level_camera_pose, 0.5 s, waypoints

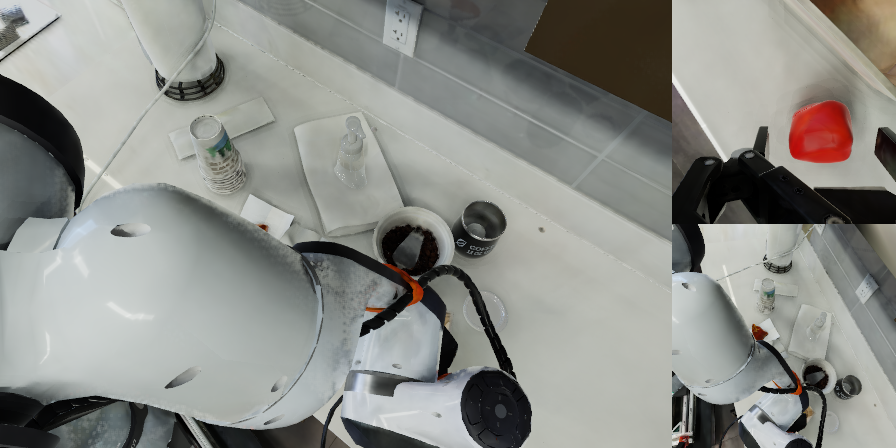R 137 765 28, -2 100 1, 90 2 44, 75. Camera 820, 0 90 44, 100 0 0
R534691257498600501590502544075

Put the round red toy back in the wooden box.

R535697256500600500590500544074
